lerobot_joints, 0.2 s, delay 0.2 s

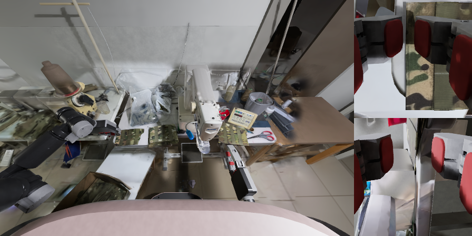R joints -136 104 -111 82 9 44 -122, 415 -330 37, 99 3 -14, -14 0 -99, 48. L joints -112 -72 127 -95 -14 85 -42, 541 432 18, 37 2 -93, 5 -100 0, 18. Torso joints 49. Base. Camera 81 -1 749, 64 0 -77, 0 -100 0
{"right_j1.pos": -135.5, "right_j2.pos": 104.4, "right_j3.pos": -110.6, "right_j4.pos": 82.2, "right_j5.pos": 9.2, "right_j6.pos": 44.2, "right_j7.pos": -121.7, "right_grip.pos": 45, "left_j1.pos": -112.4, "left_j2.pos": -71.5, "left_j3.pos": 127.2, "left_j4.pos": -94.8, "left_j5.pos": -14.5, "left_j6.pos": 84.7, "left_j7.pos": -41.7, "left_grip.pos": 17, "t1.pos": 48.7, "forward.pos": 0.0, "left.pos": 0.0, "turn_left.pos": 0.0}

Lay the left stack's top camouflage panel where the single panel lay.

{"right_j1.pos": -135.5, "right_j2.pos": 104.4, "right_j3.pos": -110.6, "right_j4.pos": 82.2, "right_j5.pos": 9.2, "right_j6.pos": 44.2, "right_j7.pos": -121.7, "right_grip.pos": 46, "left_j1.pos": -112.6, "left_j2.pos": -70.3, "left_j3.pos": 126.6, "left_j4.pos": -99.9, "left_j5.pos": -16.0, "left_j6.pos": 89.6, "left_j7.pos": -42.2, "left_grip.pos": 30, "t1.pos": 48.7, "forward.pos": 0.0, "left.pos": 0.0, "turn_left.pos": 0.0}
